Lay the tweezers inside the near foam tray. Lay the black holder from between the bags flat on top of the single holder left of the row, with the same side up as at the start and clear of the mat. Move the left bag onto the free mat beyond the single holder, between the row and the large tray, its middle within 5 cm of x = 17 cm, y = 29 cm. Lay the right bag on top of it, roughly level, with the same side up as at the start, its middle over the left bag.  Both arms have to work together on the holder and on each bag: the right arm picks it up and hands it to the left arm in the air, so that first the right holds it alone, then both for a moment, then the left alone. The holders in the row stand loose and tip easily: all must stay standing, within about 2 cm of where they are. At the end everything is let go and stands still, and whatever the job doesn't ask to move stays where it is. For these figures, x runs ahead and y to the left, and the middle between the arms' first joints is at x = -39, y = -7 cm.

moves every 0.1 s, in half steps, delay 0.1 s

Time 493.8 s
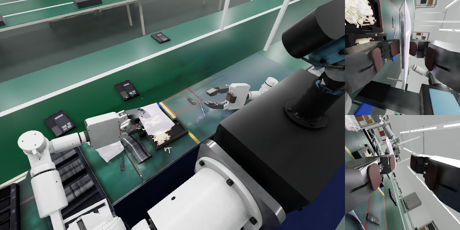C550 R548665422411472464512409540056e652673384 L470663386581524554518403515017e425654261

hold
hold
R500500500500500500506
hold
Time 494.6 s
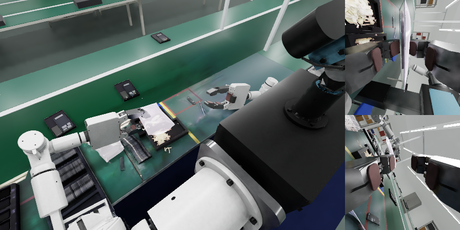C550 R548665422411472464512409540050e652673384 L470663386581524554518403515017e425654261

R500500500500500500505
hold
hold
R500502500500500500505
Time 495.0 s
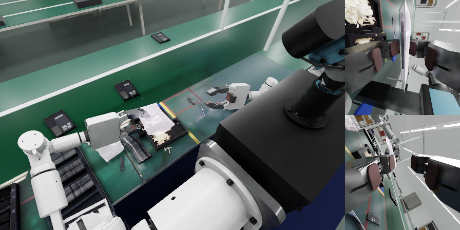C550 R548665422411472464512409540054e652673384 L470663386581524554518403515017e425654261

hold
hold
hold
hold
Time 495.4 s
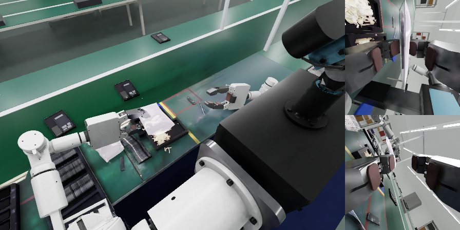C550 R548665422411472464512409540049e652673384 L470663386581524554518403515017e425654261

R500500500500500500505
hold
hold
R500500500500500500505
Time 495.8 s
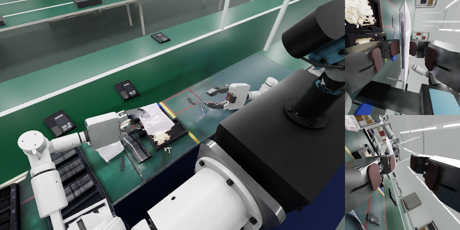C550 R548665422411472464512409540052e652673384 L470663386581524554518403515017e425654261

hold
hold
R500500500500500500506
hold
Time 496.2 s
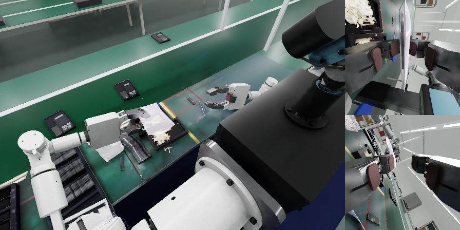C550 R548665422411472464512409540053e652673384 L470663386581524554518403515017e425654261

hold
R500498500500500500507
hold
hold
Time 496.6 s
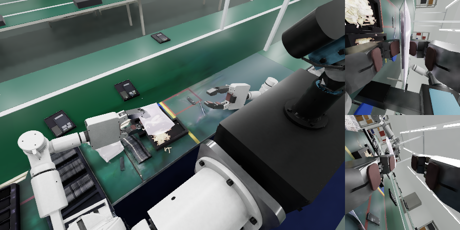C550 R548665422411472464512409540051e652673384 L470663386581524554518403515017e425654261

R500500500500500500506
hold
hold
R500500500500500500506
